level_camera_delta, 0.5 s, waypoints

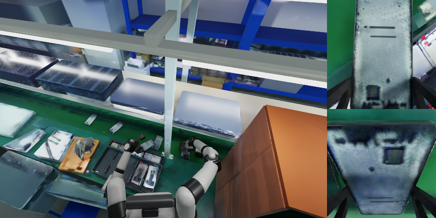R 200 1188 588, 3 98 19, -98 -1 19, 76. L -195 1166 591, 45 88 17, 59 -15 -79, 76. Camera 1264, 0 74 67, 100 0 0

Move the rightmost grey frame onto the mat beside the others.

R500495497498523500487 L524487450503517501487
